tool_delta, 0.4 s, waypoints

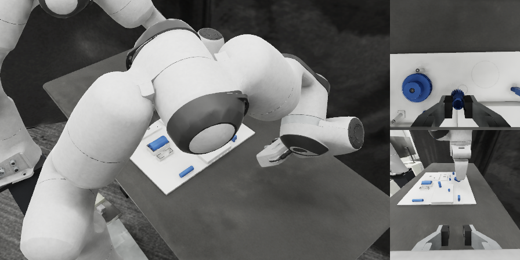R 218 788 729, -47 70 53, 75 0 66, 20. L 42 858 968, 0 100 0, 66 0 -75, 14. Camera 922, 0 71 71, 100 0 0

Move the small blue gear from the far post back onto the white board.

R500500500500500500499 L495512532500501500486
